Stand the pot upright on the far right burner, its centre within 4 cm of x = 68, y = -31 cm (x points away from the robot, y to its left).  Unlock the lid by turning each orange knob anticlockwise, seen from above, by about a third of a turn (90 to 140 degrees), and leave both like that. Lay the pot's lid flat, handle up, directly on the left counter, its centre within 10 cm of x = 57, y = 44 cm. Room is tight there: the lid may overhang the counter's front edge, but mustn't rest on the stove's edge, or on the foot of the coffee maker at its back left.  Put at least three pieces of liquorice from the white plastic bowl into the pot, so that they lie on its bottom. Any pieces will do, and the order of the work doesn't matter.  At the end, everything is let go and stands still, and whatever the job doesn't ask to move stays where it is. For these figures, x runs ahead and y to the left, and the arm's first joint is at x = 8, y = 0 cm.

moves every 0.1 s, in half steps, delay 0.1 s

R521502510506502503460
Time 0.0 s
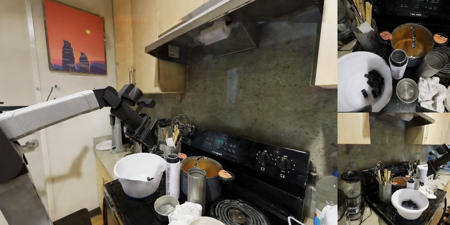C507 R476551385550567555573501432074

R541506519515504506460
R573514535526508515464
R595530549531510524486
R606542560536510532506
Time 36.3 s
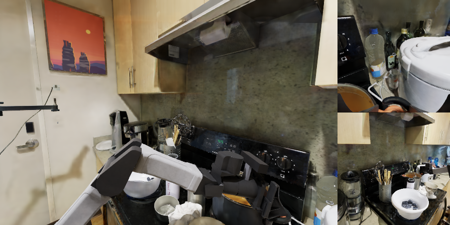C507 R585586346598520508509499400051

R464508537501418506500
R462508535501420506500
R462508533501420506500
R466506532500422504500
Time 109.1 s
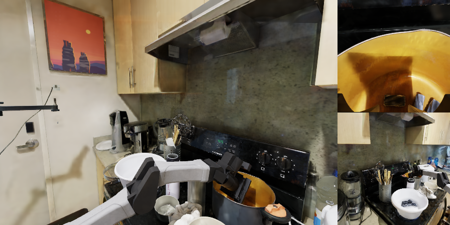C507 R575611387565560545556501417048

R467334476506502487500
R460342469507504489500
R440376455502512498500
R427406446498518504500
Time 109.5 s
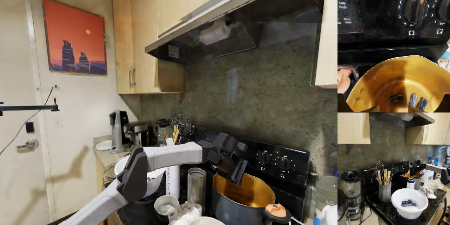C507 R570590385568556547556500417048

R414432438497524508500
R409440434495528511500
R407442433495532511500
R407440435495534509500
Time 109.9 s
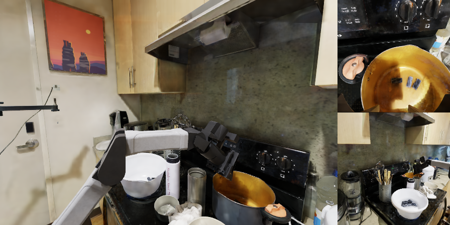C507 R554580376568563539549501413048

R414444442497532506500
R425450447497530506500
R451466466498522504500
R476480481500514500500
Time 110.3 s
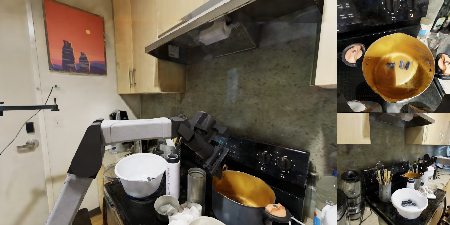C507 R543574369569566530539500408048

R487494492500510500500
R487498494500508502500
R489492495500506500500
R490490497500506500500
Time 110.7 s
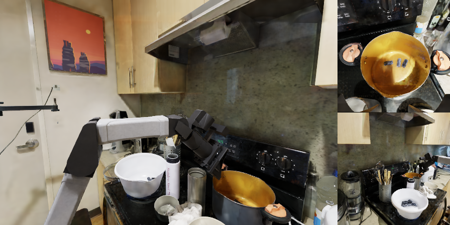C507 R542573367570567527536500407048

R490490497
R492490499
R494492501
R496496500
